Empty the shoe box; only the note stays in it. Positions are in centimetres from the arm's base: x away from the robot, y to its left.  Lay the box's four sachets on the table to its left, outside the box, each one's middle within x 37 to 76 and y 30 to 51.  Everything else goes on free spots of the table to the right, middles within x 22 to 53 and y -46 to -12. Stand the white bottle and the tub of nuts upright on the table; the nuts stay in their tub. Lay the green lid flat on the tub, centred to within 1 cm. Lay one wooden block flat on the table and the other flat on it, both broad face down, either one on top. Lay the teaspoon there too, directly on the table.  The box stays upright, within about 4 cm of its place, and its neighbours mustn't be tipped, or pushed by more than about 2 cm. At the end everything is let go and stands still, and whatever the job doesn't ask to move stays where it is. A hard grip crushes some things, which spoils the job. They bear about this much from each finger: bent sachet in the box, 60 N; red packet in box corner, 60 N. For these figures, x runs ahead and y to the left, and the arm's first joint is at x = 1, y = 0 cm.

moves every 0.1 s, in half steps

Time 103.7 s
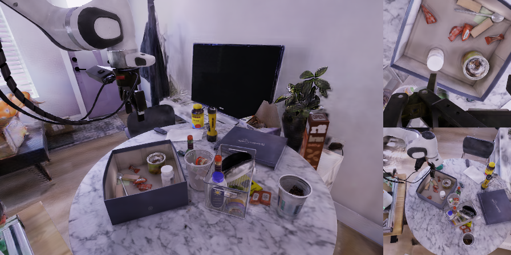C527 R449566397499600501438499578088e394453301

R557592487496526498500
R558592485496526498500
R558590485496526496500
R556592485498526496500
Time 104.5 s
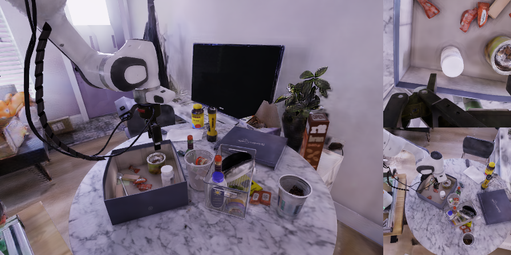C527 R462593396499600500461499592088e409457316

R541564492498514498500
R537554493498510496500
R533546495498506496500
R531540493496504496500
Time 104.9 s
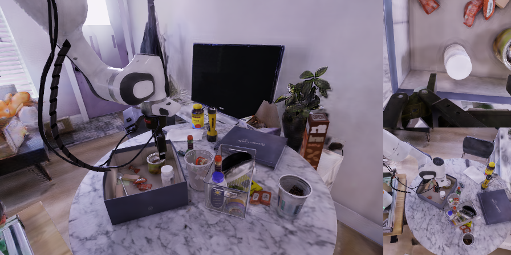C527 R465602396499600501467499595088e415460322

R527536492496504498500
R525530492
R521520494
R519516494
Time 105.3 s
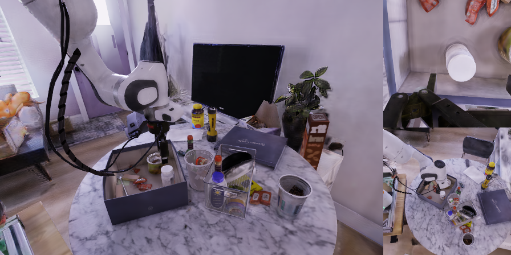C527 R467606396498600500469499595088e418463325

R517516492
R517516492
R517520490
R517518490
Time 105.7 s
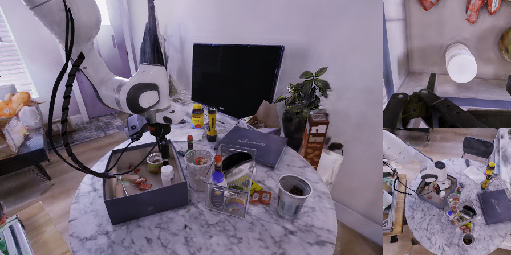C527 R467609396498600500470499595088e419464326

R515514489
R513508489
R513502491
R513500491
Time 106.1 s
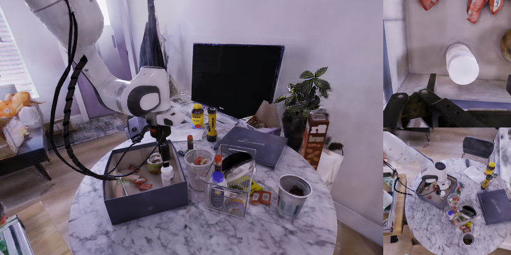C527 R468610396498600500470499595088e420464327

R513498491
R513498489
R511500491
R507500493
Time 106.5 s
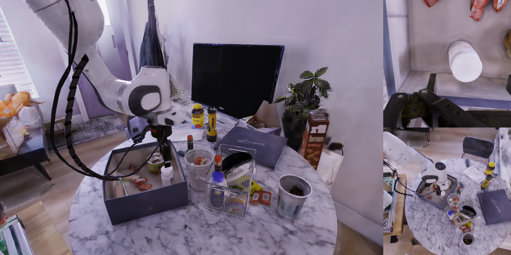C527 R469610395499600499469501595088e420464327

R502500496
hold
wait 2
R500516502
R500532504
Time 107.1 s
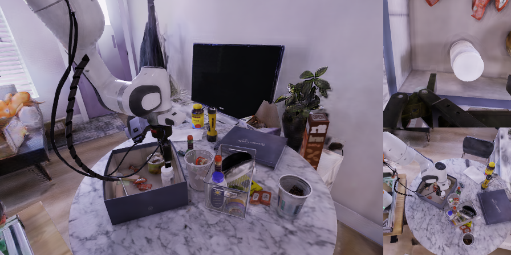C527 R469610395500600499469501595088e420465327

R501548506
R501560508
R503564508
R503560508
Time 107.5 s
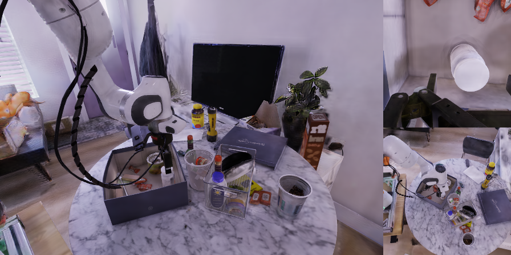C527 R469618395500600499469501595088e424468330

R503552508
R503542508
R503534508
R501526506
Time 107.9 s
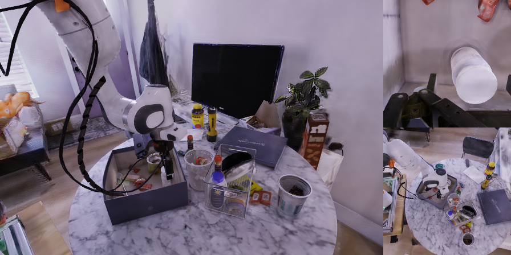C527 R469624395499600499469501595088e427471334

R501524506
R499522506
R499522506
R499518506
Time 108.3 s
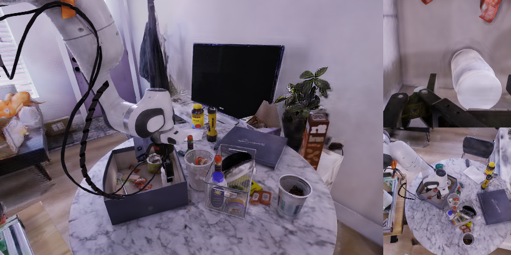C527 R469627395499600499469501595088e428473335

R501514506
R501508506
R501504506
R501502506
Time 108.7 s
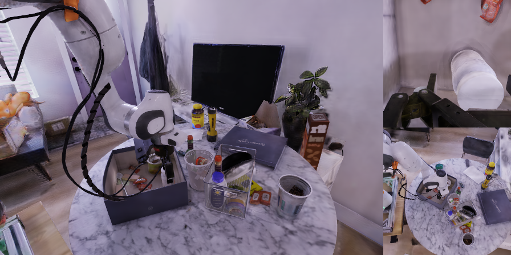C527 R469628395499600499469501595088e429474336

R502502504500500498460
R500502504500500498460
R500502502500500498460
R500502502500500500460
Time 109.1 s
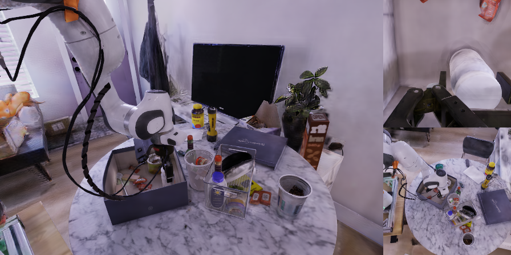C527 R469629396500600499469501595061e428474337

R500500500500500500460
R502500498500500500460
R502500498500500500460
R502500498500500500460
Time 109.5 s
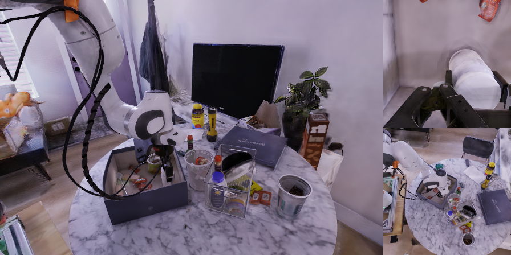C527 R469629396500600499469501595053e428474337

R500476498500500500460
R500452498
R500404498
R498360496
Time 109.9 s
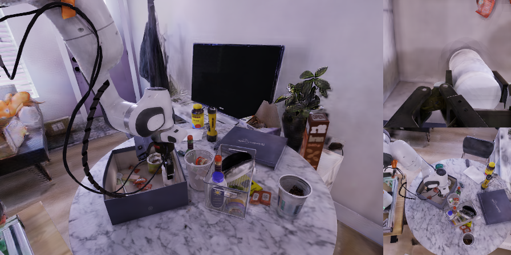C527 R471625397501600500469501595053e426472335

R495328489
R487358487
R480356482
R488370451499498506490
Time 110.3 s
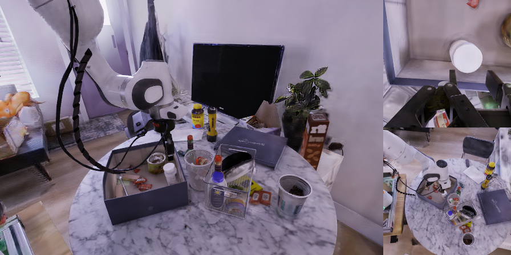C527 R473604398503600499470501595039e418463325

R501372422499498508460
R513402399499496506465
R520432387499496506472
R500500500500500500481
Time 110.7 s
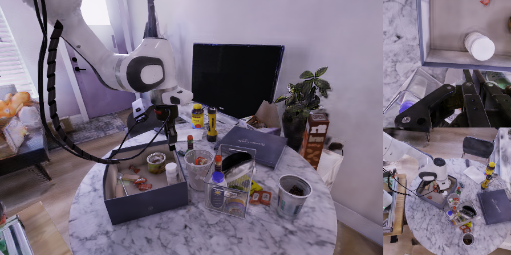C527 R478591388503600499471502596004e412458316

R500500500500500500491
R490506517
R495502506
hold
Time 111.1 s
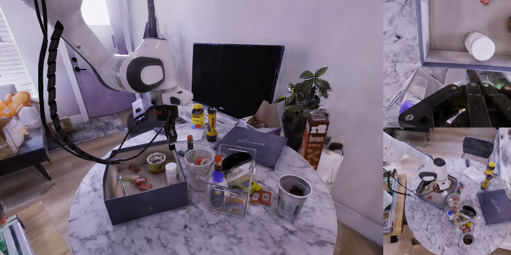C527 R478591390503600499471502596000e413458316

hold
hold
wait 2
R491520509500498498540
R484542519503498494540
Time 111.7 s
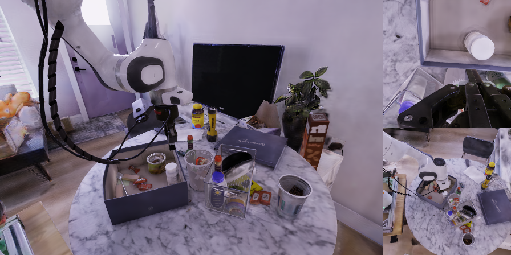C527 R478592390504600499471502596007e413458317

R477562530505498490540
R471572531505498490540
R471568528505498492540
R474556524503500494540
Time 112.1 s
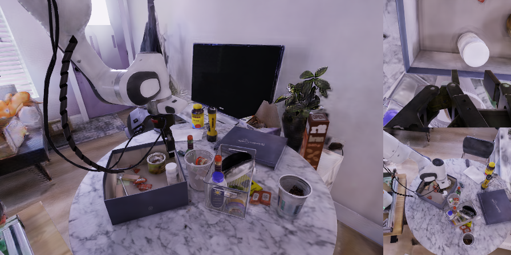C527 R475600395508600501469501595043e416461321

R480544518503500494540
R485534515503500494537
R487528511503500494528
R489524507502500496519
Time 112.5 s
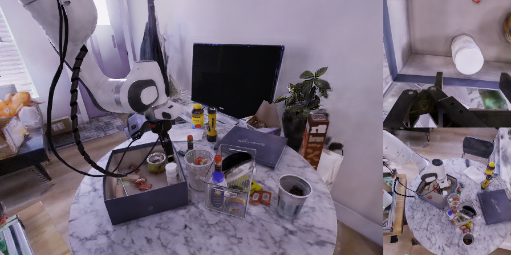C527 R473605398511599502469501595078e418463325

R492522503502500496510
R492522503
R494518501
R494516499
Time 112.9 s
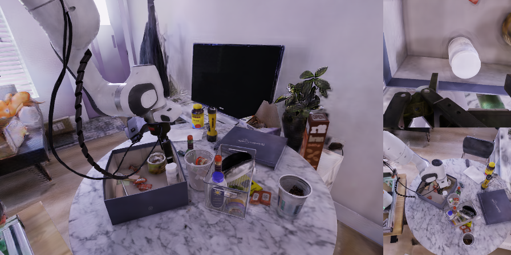C527 R472608399511599503468501595084e419464326

R494514499
R496510498
R498506498
R498504496
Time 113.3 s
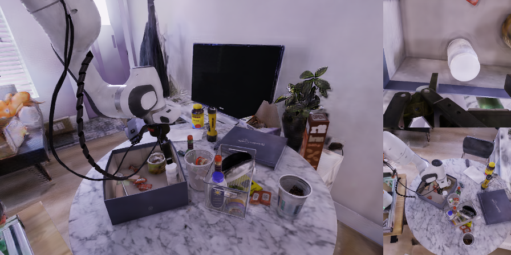C527 R471609399512599503468501595084e419464327

R500504496
R498504496
R496504498
R496502498
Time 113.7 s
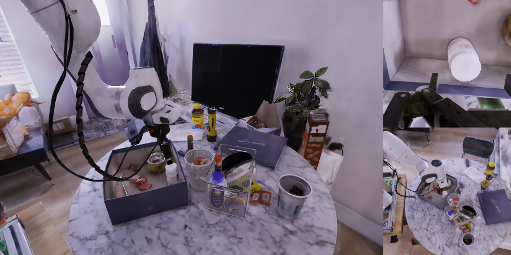C527 R471609399512599503469501595084e419464328

hold
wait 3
R504516500
R506532503
R508548503
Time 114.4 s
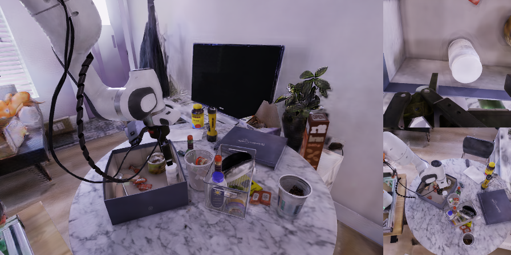C527 R471611399512599504469501595084e419465329

R510558505
R509562509
R513560511
R513552515
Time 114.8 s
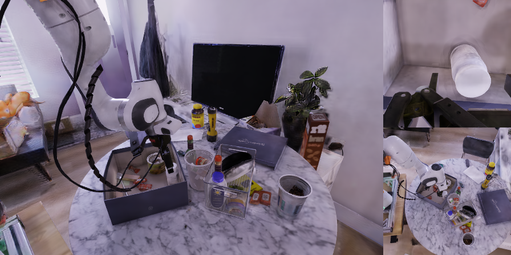C527 R472619398512599503469501595084e422469333

R515544515
R513536513
R513530513
R511526511
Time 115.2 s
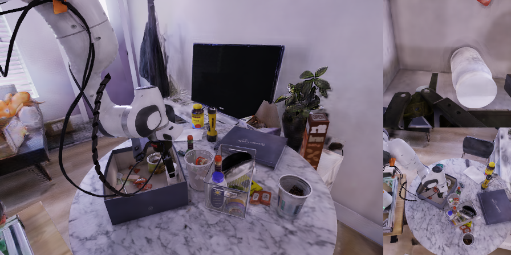C527 R472624398512599503469501595084e425472336

R511524511
R509524511
R509520511
R509514511
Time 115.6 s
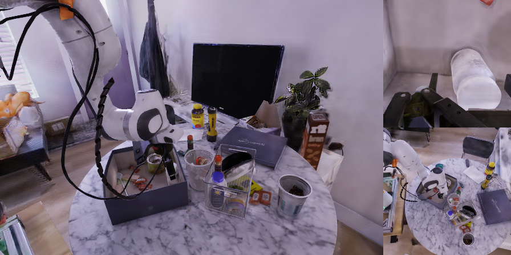C527 R473627398512599503468501595084e426474338

R507510511
R507506511
R507504511
R507504509500500498460
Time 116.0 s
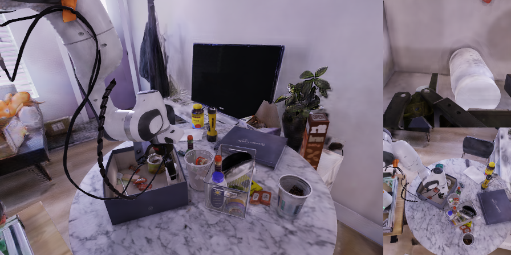C527 R473628399512599504469500595083e426474339

R506504505500500498460
R502504500500500498460
R500502500500500500460
R498500500500500500460
